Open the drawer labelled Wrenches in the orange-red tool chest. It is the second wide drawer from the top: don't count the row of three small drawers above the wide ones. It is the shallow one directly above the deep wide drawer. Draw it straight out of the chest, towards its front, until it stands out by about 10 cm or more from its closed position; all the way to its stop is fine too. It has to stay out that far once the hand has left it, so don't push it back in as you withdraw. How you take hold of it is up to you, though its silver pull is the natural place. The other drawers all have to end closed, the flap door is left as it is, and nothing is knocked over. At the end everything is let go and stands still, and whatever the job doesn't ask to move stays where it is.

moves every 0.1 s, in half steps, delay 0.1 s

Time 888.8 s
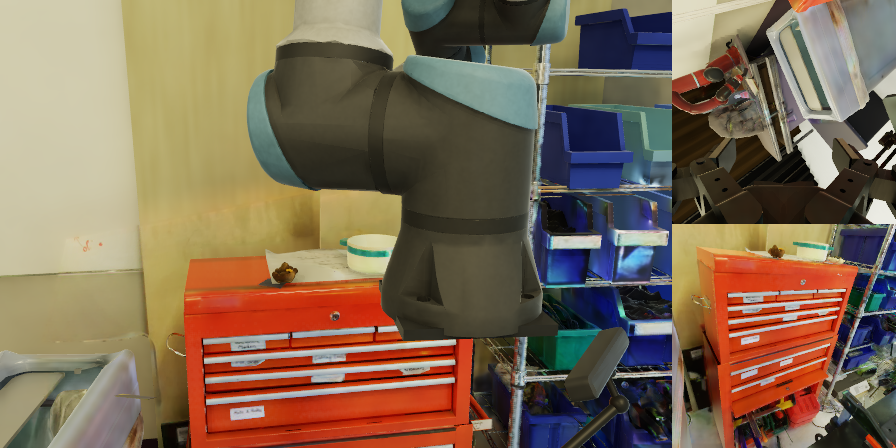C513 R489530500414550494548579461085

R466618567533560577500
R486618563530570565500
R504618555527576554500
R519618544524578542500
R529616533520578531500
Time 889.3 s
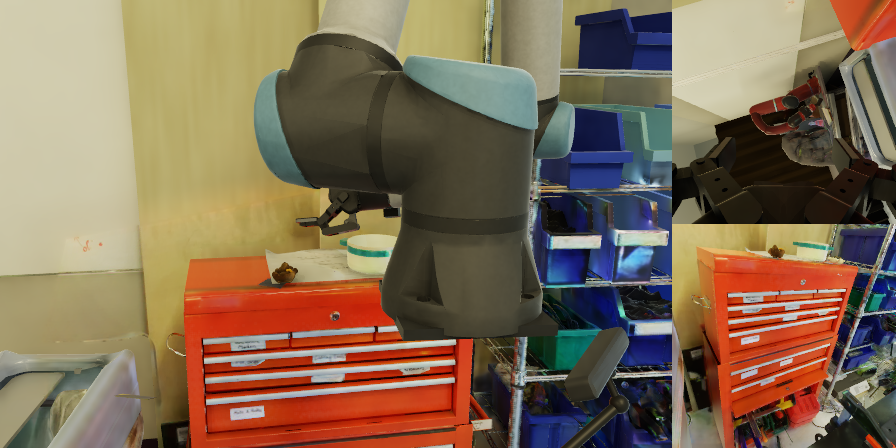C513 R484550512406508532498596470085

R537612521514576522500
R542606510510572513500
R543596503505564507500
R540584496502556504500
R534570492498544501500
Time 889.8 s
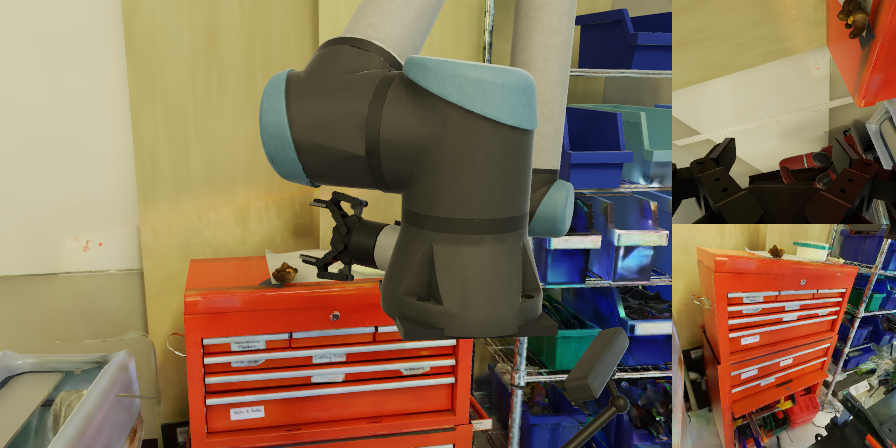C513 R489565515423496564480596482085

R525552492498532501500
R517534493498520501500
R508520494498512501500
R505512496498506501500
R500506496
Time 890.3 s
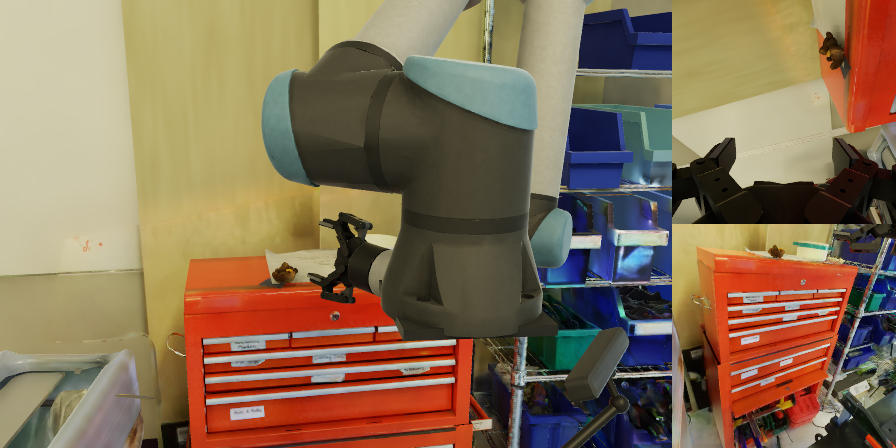C513 R493571514433497574478596484085

R500504496
R498502496
hold
hold
R502506506500502500500
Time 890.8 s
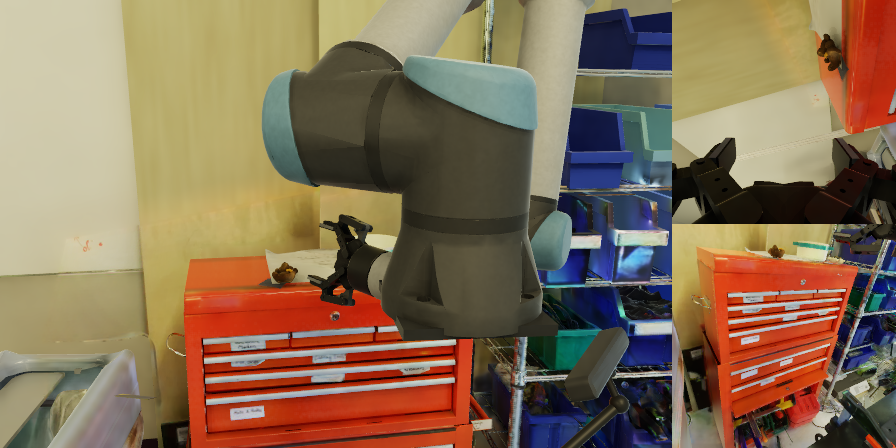C513 R493572514433497574477596484085

R508522523501506497500
R515548546503514497500
R523582575504522494500
R531618598504530489500
R534654614503536486500
R535688622501542482500
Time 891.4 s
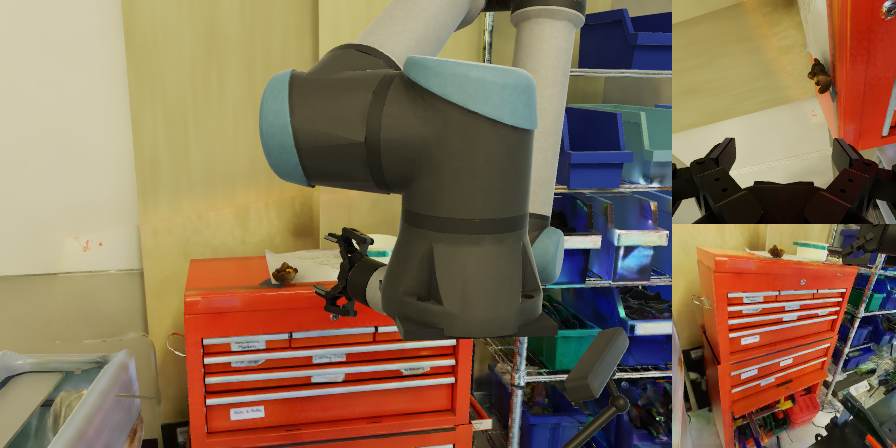C513 R496583523441498581479597487085

R533716618499546477500
R529736609495548474500
R521686578495538478500
R517692565493538475500
R512692549493536473500
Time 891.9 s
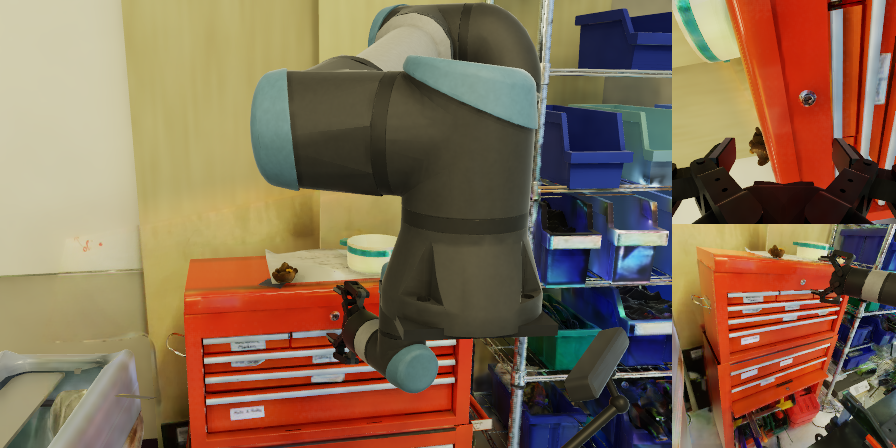C513 R501613539462505592487599489085

R512698538492536471500
R509692527489532470500
R506668515491528473500
R503626507493520479500
R502582504496514485500
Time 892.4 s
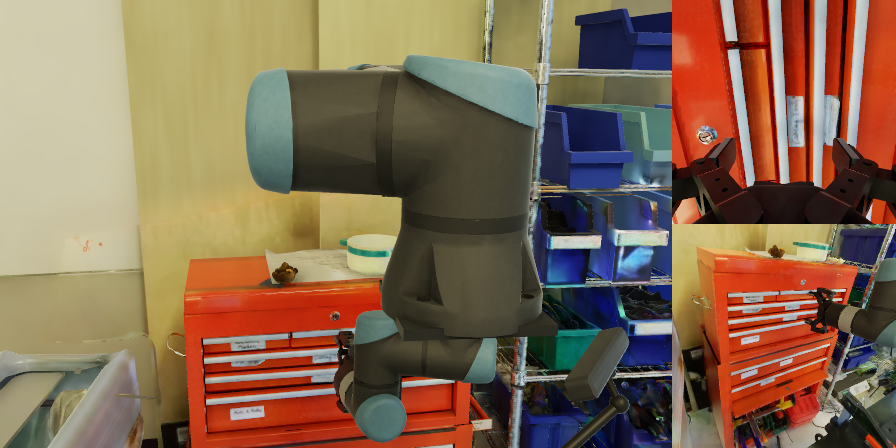C513 R503641543480514597499599486085

R499546503499508492500
R499522503
R497510503
R497504503
R497500503
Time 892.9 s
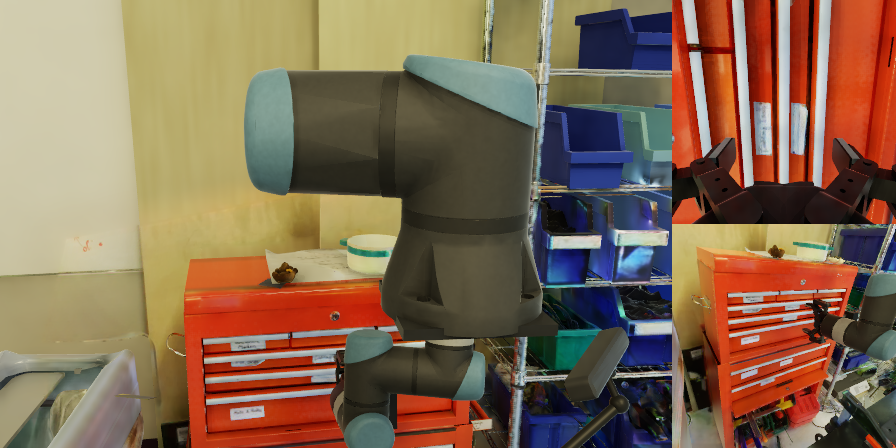C513 R503647543484516597502599485085

R497498503
R497498503
hold
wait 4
R499500509500500500460
R498500516498500501460
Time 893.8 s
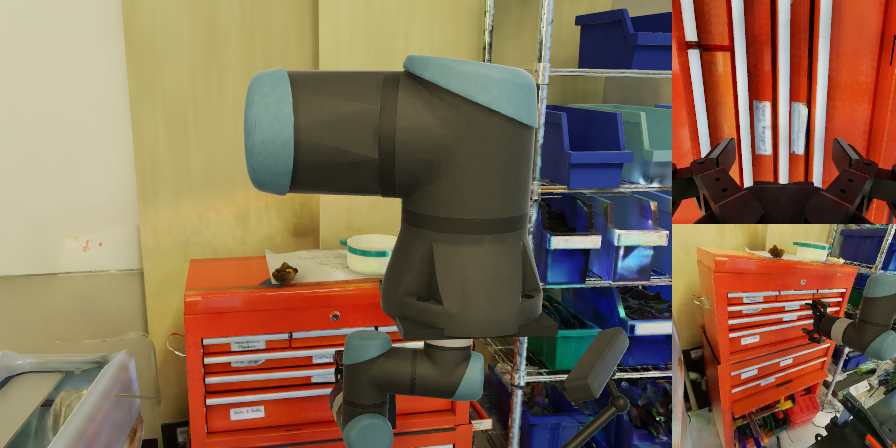C513 R503647544483515597502599485085

R497502523498500501460
R497502528
R496500526500500500460
R497498528500500500467
R497498528502500499479
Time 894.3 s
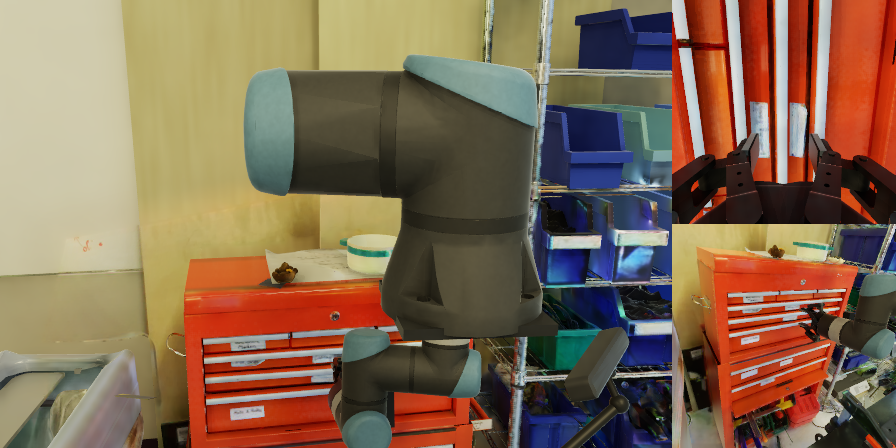C513 R502648546483516597502599484045

R498498525502500499479
R498498525502500499490
R499498524
R499500522
R498500520
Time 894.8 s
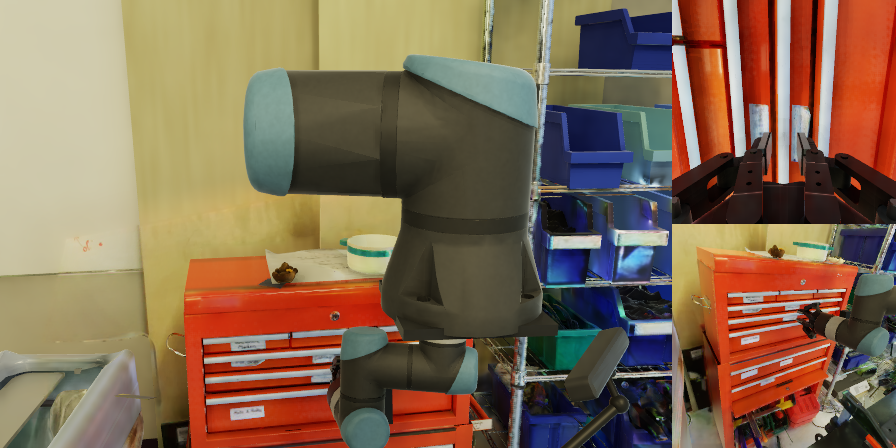C513 R502648550483515597502599485024

R499500518
R498500516
R497500514
R499500513
R499500513
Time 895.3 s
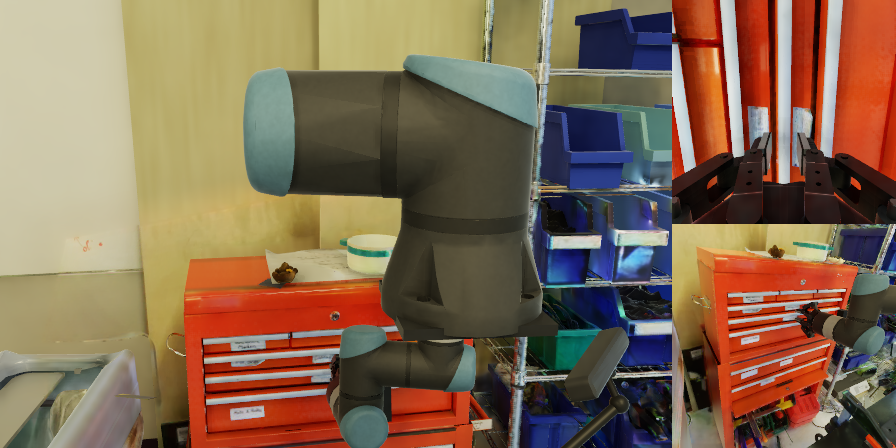C513 R501648552483515597502599485024

R498500512
R499500509
R499500509
R499500509
R499500509
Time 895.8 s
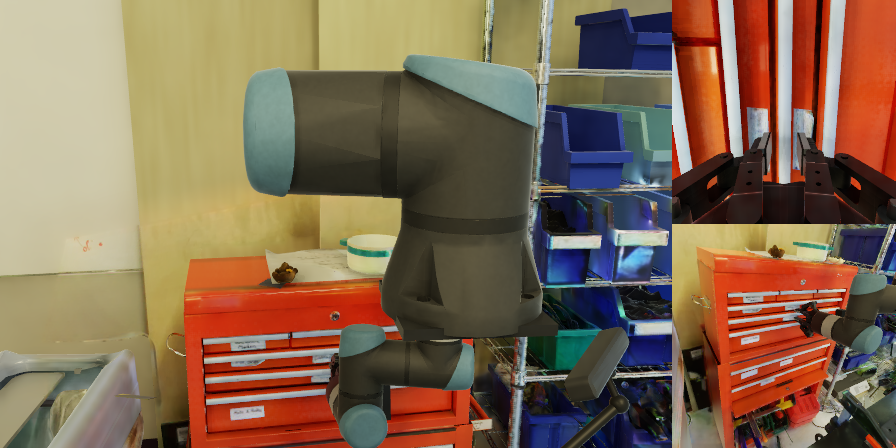C513 R501648553483515597502599485024

R499500509
R499500509
R499500509
R499502509
R498502510
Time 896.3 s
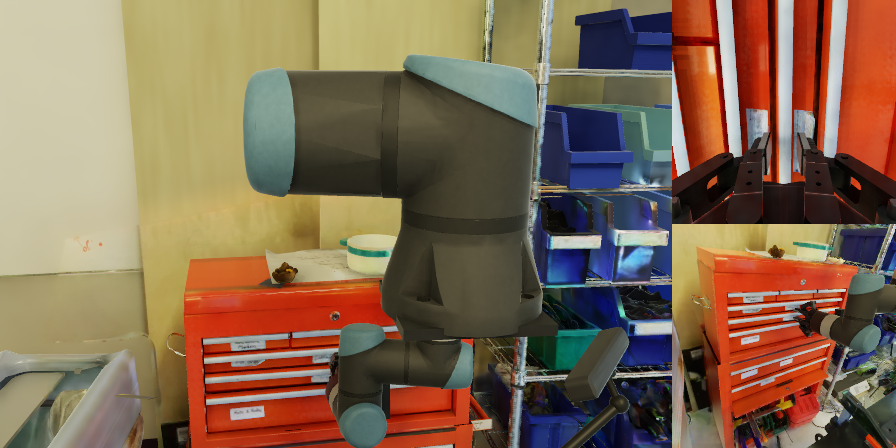C513 R501648555483515597502599485024

R499502507
R500502504
hold
hold
hold
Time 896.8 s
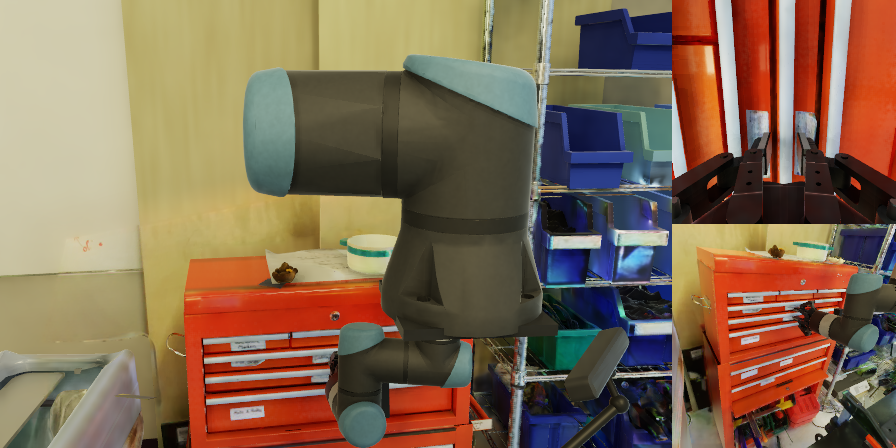C513 R501648556483515597502599485024

hold
R500502496498500501476
R502502490498500501476
R503502486498500501476
R503500481
R505496472500500500487
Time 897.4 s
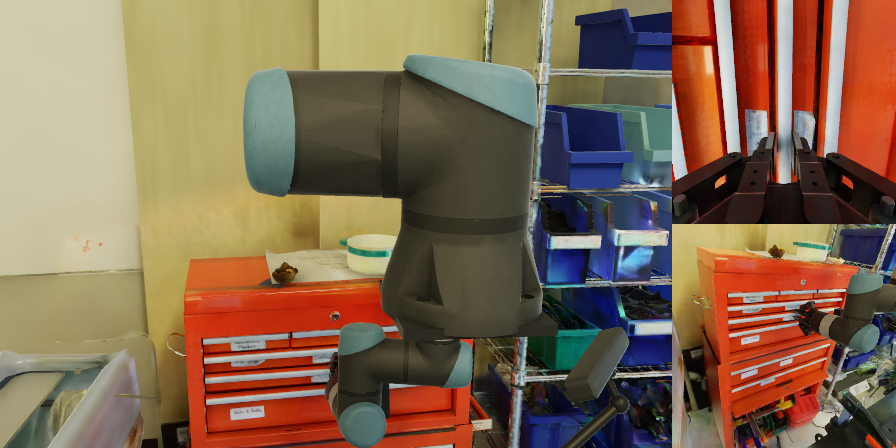C513 R501649555483515597502599485013

R507496460500500500487
R509496450500500500487
R508496449
R508496449
R509496450
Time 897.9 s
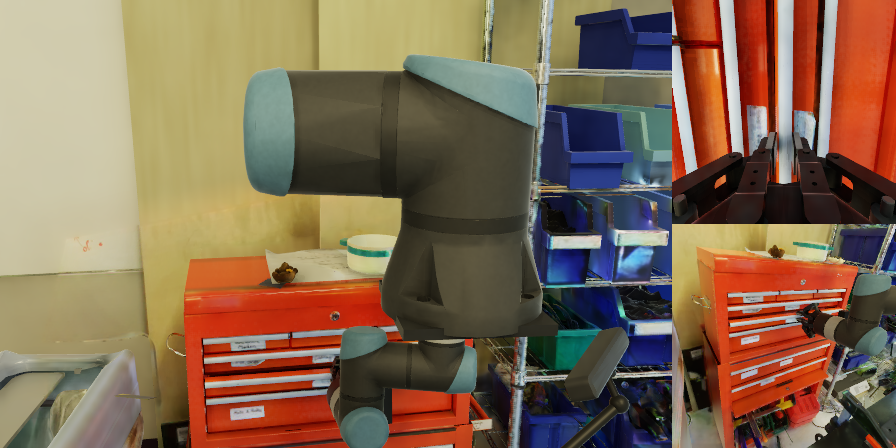C513 R502648549483516597502599484013

R507496460
R507496460
R507496460
R508496457
R507496456
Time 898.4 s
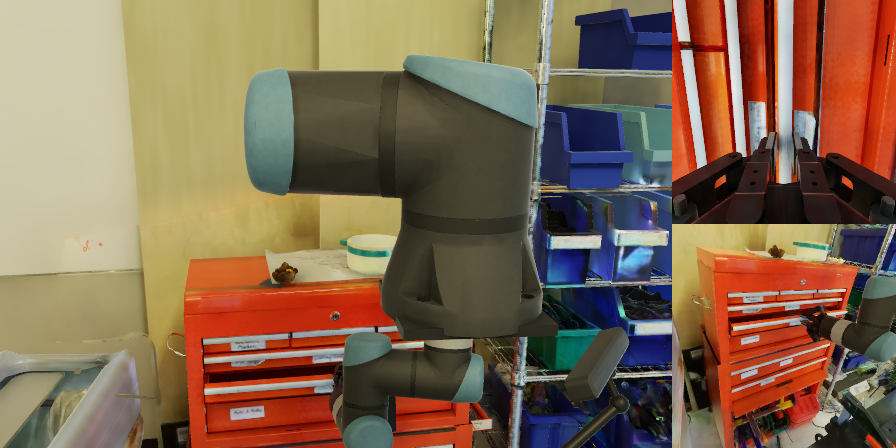C513 R503648542484516597502599484013

R507496456
R508496457
R507496460
R506496463
R505496467
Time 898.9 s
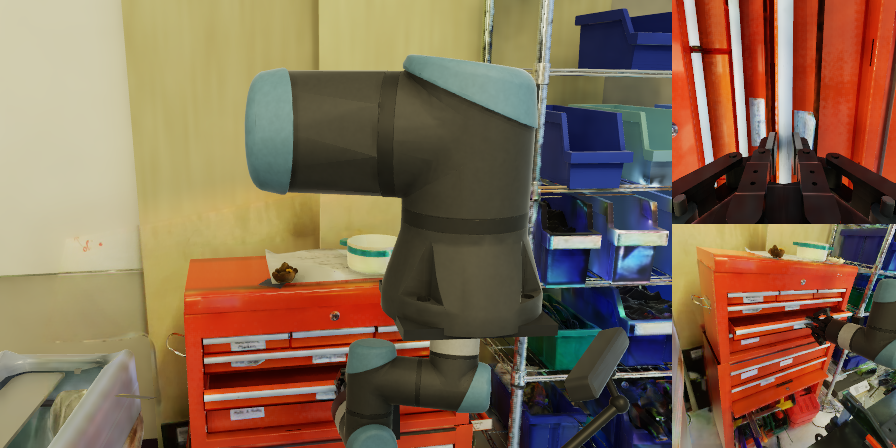C513 R504648536484516597502599484013

R504496470
R505496472
R504496474
R503496477
R504496479
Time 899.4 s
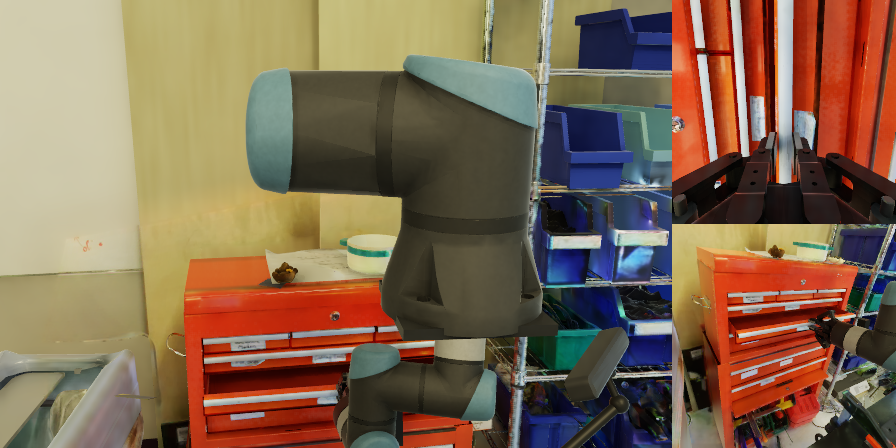C513 R505648532484516597502599484013

R503496481
R502496484
R503496486
R503496486
R502496488
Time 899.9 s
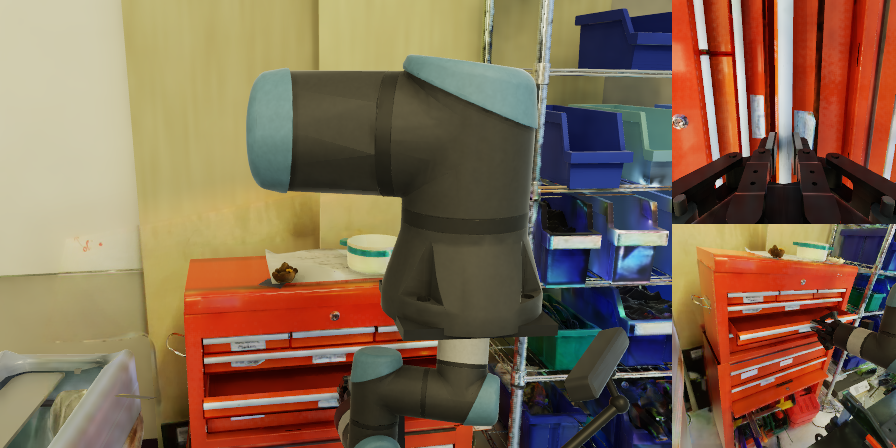C513 R505648529484516597502599484013

R502496488
R502496490
R501496491
R501496491
R501496491
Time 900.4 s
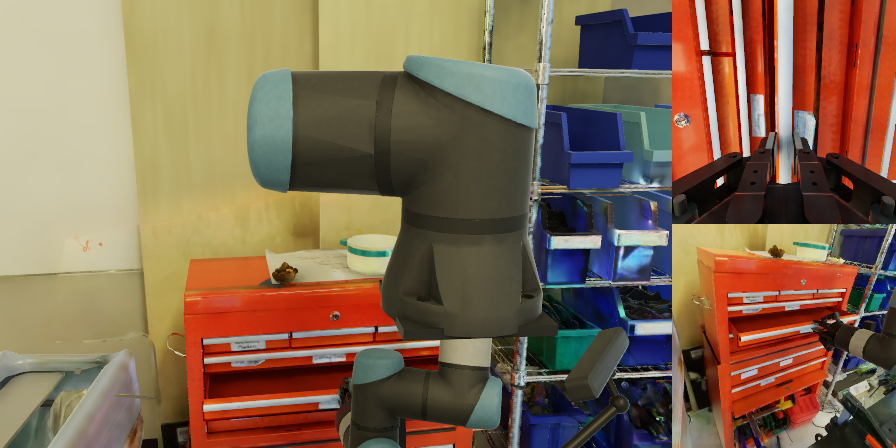C513 R506648528484516597502599484013

R501496491
R501496491
R501496491
R501496491
R501496491
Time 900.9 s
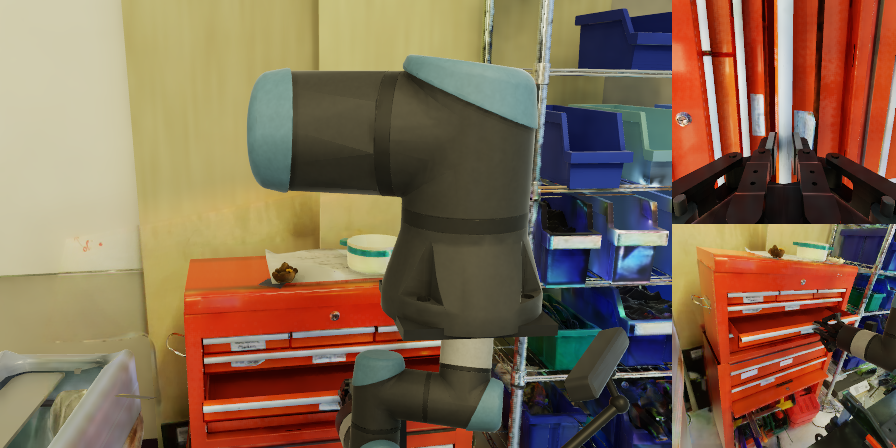C513 R506648526484516597502599484013

R501496493
R501496493
R500496496
R501496497
R499496498
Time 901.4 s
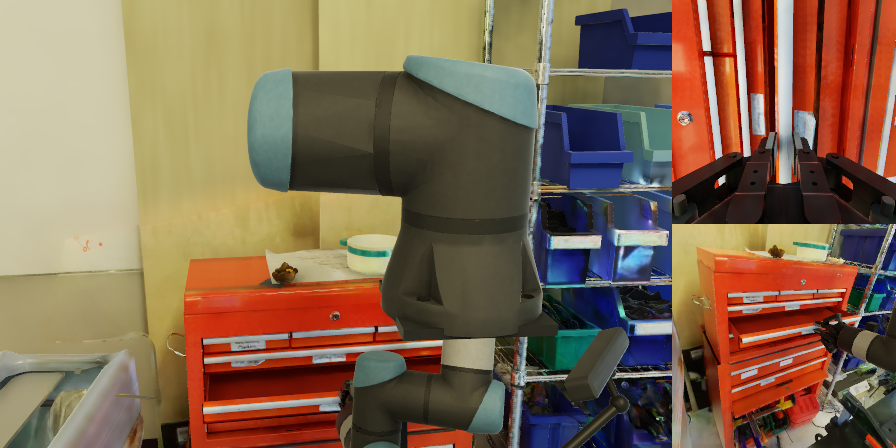C513 R506648525484516597502599484013

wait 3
R499496503
R499496503
R499496503
R499496503
R499496503
R500496504
R499496503502500499540
R499496503502500499540
R500494496502500499540
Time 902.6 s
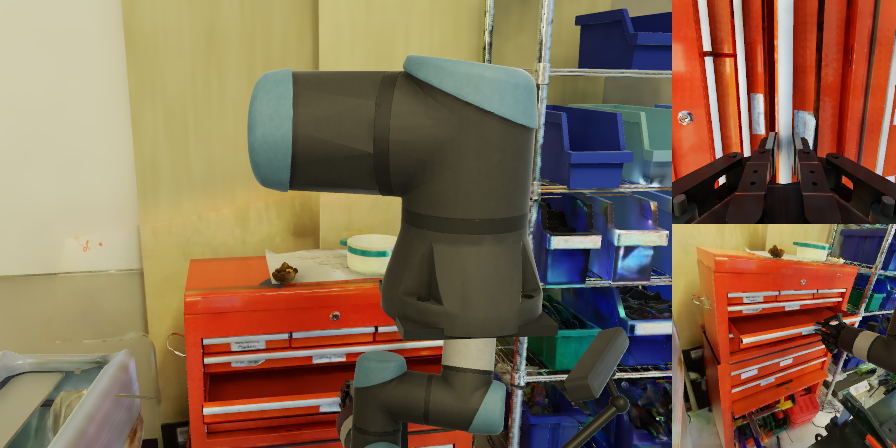C513 R506648525484516597502599484014

R502492488502500499540
R503490481500500500540
R504488474500500500540
R505488472500500500533
R505488472500500500531
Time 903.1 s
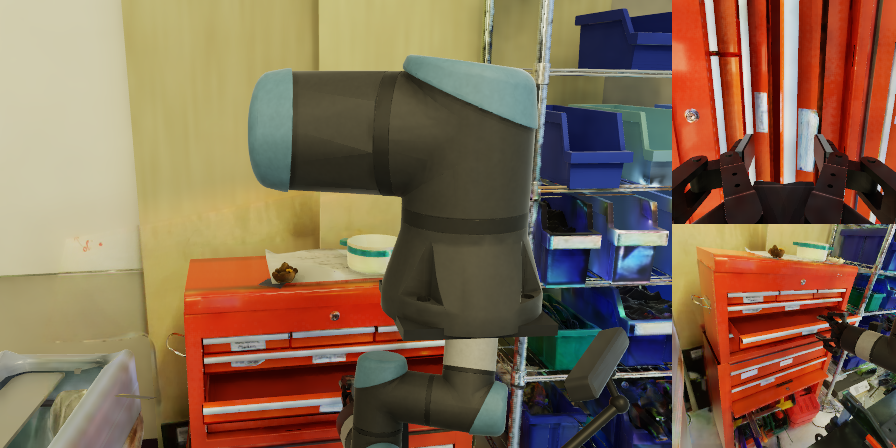C513 R506647523483515597502599485062

R505490476500500500524
R506486473498500501510
R506480473
R507474471
R507468471
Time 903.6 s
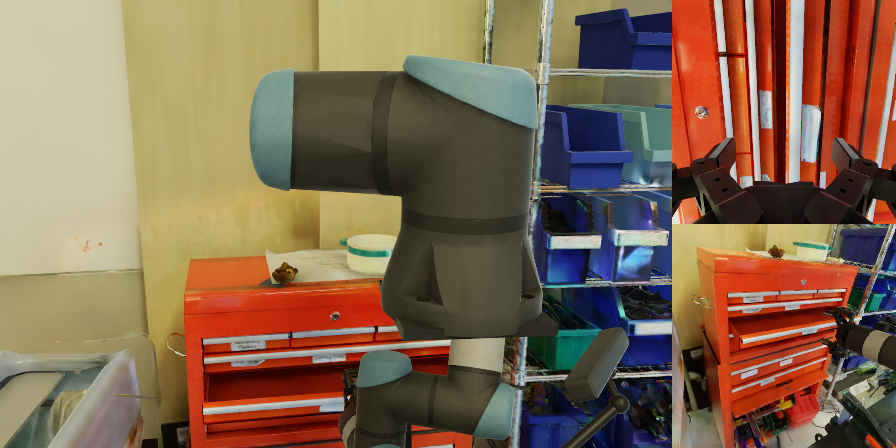C513 R507644518483515597502599485085

R506466473
R506472482
R504480489
R505488496
R504492500
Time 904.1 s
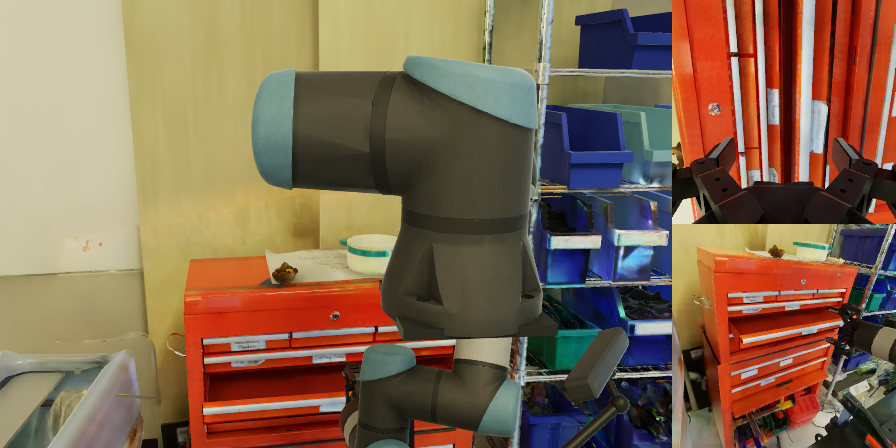C513 R507641515483516597502599484085

R503496503
R504496505
R502498506
R502498504
R502500504
